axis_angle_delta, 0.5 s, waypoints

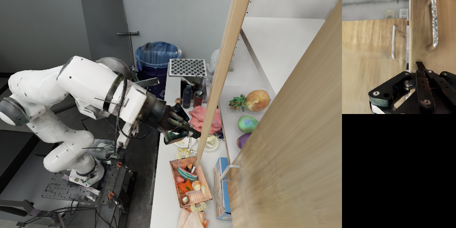R 610 -98 679, 86 -6 -51, 5 100 -3, 0. Camera 573 -356 1057, -8 65 -76, 99 12 0

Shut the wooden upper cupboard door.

position: 7.7 1.3 0.2; rotation: 0.33 -0.07 0.94 6.0; gripper: 0.0
